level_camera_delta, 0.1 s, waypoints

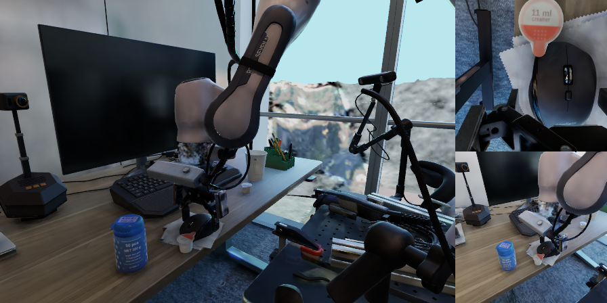R -67 323 569, 2 100 0, -84 1 55, 88. Camera 340, 0 23 97, 100 0 0

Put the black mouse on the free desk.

R497500501500498502500
